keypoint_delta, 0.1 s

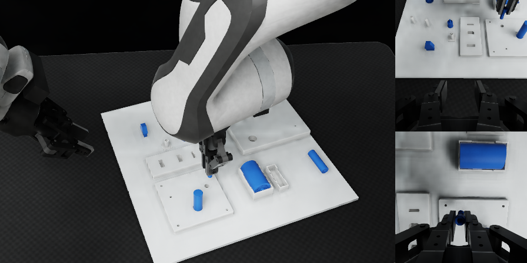R 24 631 537, 1 100 -1, 36 -1 -93, 12. L -199 591 553, 60 76 23, 36 -1 -93, 34. Camera 700, 0 72 70, 100 0 0

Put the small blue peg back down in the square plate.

R525497544503501481495500502 L500500500502500495498500504
